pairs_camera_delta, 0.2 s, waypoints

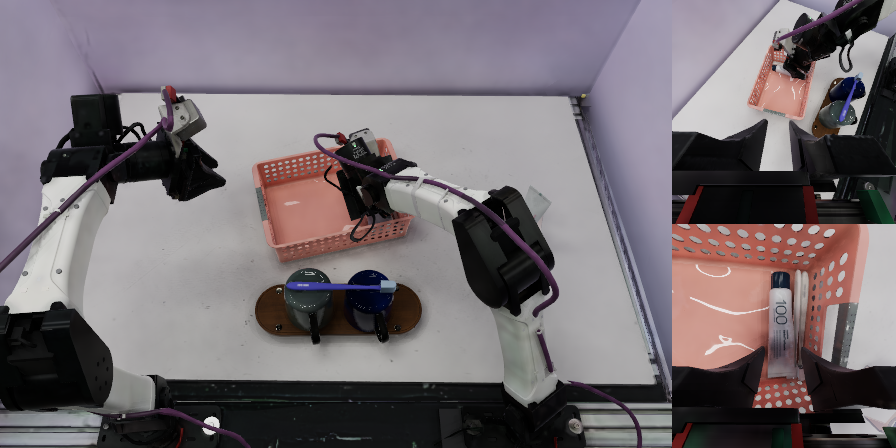R 80 -44 1090, 4 -10 99, 95 -31 -7, 59. L -197 -87 858, 80 -16 57, 47 75 -46, 34. Camera 952, -1 -52 -86

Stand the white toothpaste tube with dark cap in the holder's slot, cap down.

R: position x=+1 y=+7 z=+9 rotation rx=-0.6 ry=-0.1 rz=-0.5 grip=+1 | L: position x=+0 y=+0 z=+0 rotation rx=+0.0 ry=+0.0 rz=+0.0 grip=+1
